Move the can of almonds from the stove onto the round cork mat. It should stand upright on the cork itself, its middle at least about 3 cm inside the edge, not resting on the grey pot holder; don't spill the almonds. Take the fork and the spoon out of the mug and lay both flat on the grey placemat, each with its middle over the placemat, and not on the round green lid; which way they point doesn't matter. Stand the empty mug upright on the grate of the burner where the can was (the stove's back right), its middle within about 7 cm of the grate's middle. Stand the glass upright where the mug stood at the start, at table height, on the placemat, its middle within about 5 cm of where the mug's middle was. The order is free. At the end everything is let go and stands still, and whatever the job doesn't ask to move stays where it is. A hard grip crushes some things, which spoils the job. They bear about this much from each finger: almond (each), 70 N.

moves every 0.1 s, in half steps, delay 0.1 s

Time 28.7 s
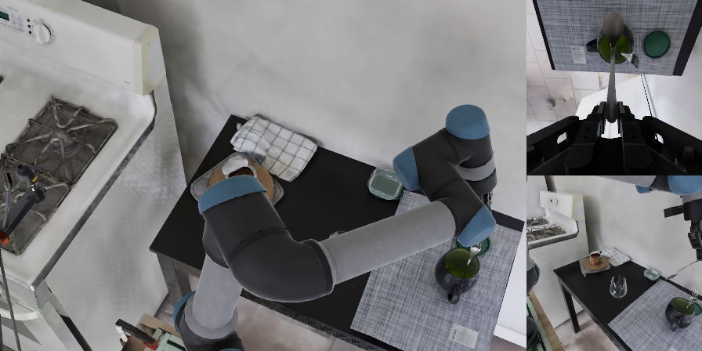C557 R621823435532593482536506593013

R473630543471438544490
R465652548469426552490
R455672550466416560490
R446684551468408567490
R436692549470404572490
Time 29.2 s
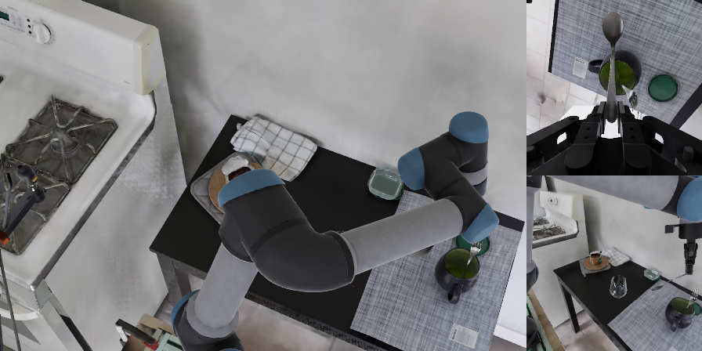C557 R616845441516596475497526597013

R427696545472402577490
R418694539475402579490
R414688535477404579490
R411676530483408577490
R412660524486416574490
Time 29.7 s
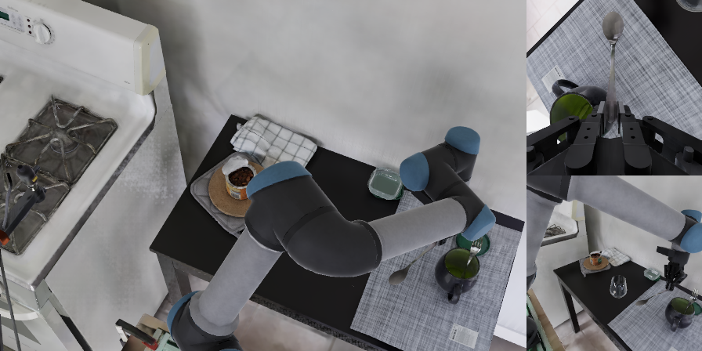C557 R604875447492593463441525576013

R417642517489424567490
R425620512492436560490
R438596508494448550490
R456570507498462536490
R472544505499476523490
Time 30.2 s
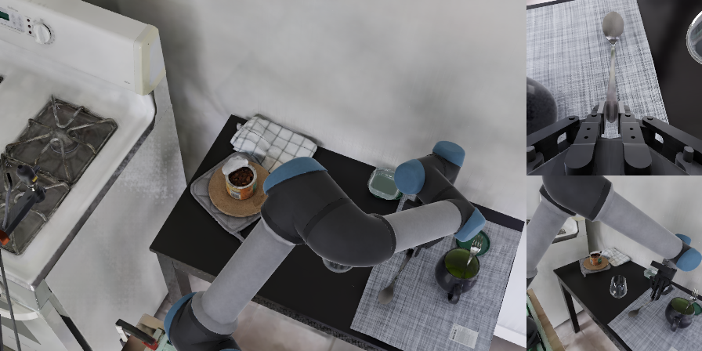C557 R593894449478586454413504550013

R485524505499486513490
R491512505500494506490
R498504506
R500502504
R500500504
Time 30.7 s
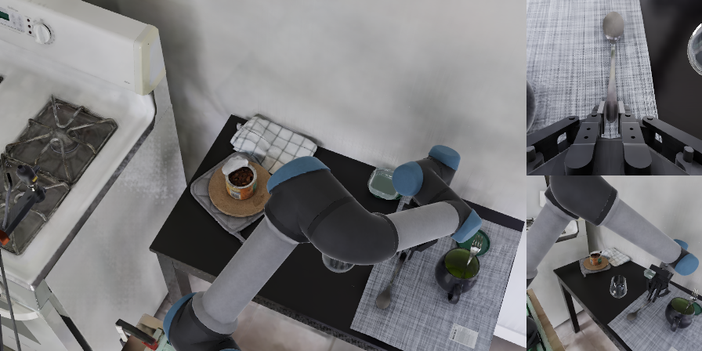C557 R591897449475584452411499545013

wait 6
R501502498
R501504498
R501506498
R500508500
R500508500
R501510498
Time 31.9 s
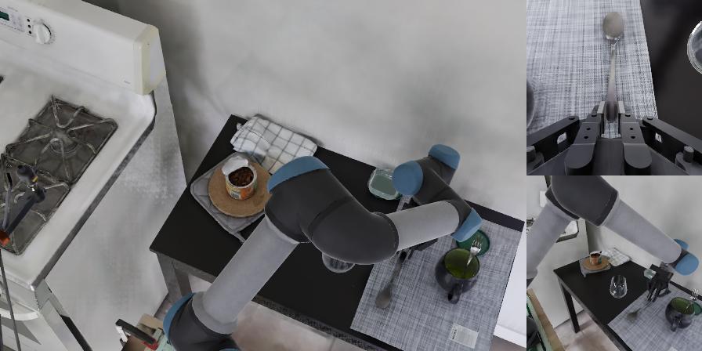C557 R591897449476584452410499545013

R499510497
R499510497
R499510497
R499510497
R499512497
